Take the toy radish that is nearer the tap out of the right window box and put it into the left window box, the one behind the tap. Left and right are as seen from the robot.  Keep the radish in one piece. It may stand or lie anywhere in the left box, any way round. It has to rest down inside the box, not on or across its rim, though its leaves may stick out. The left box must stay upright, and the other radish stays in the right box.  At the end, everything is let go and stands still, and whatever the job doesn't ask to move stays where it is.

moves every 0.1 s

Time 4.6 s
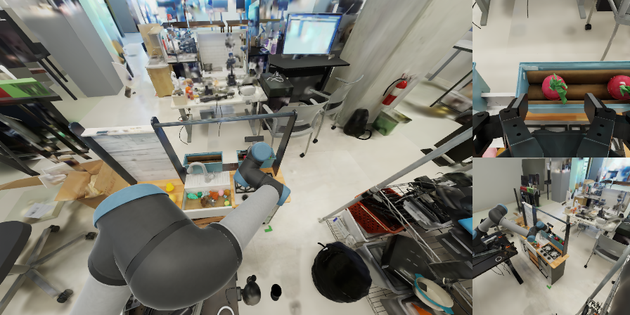C551 R522660390494577564600500509062

R501498501
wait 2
R500506505
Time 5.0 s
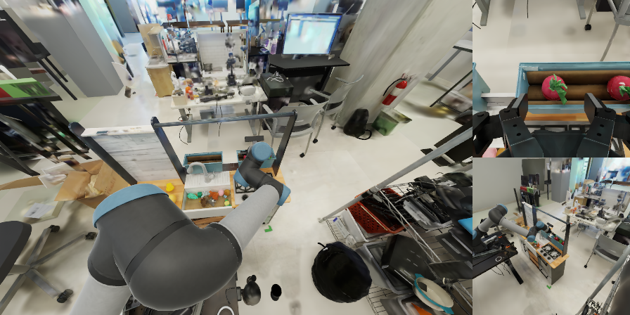C551 R522660390494576564600500509062

R499513509
R497527518
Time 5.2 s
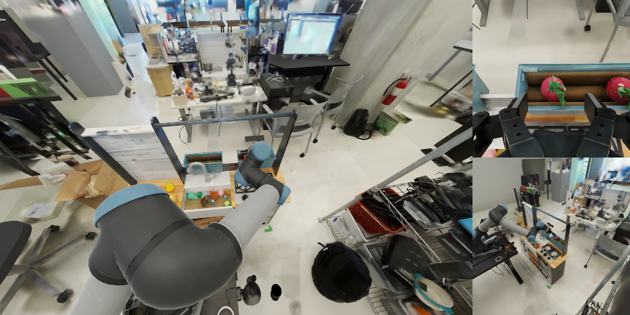C551 R522660391494576564600499509062

R495541526
R494547531
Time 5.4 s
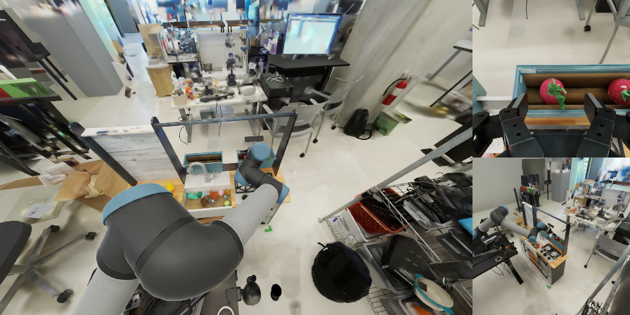C551 R522664393495576565600499509062

R494548533
R494543529
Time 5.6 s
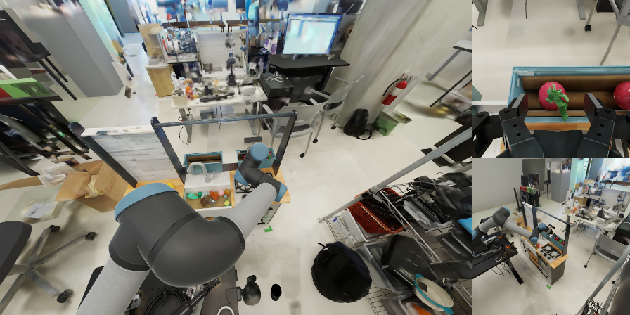C551 R522669397495576565600499509062

R495537524
R495530519499500501460
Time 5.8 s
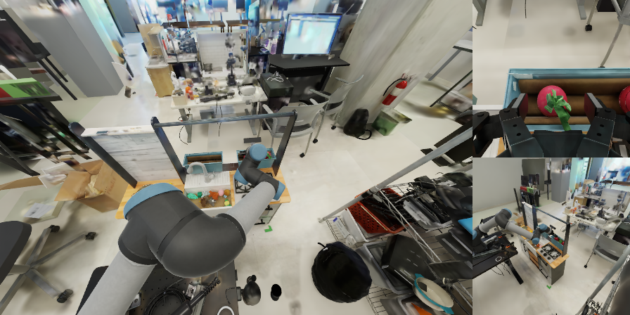C551 R521672400495576565600499509062

R495525515499500501460
R496519510499500501460
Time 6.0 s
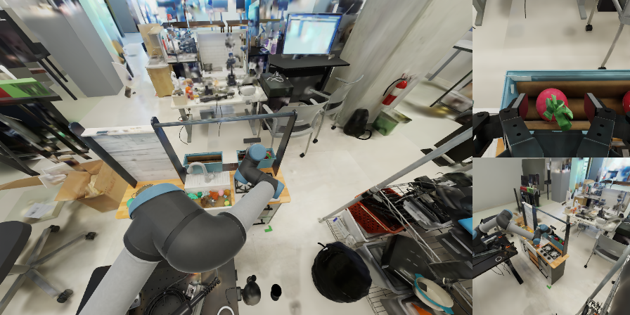C551 R521675402495576565600499509057

R496515506
R496512503499500501460
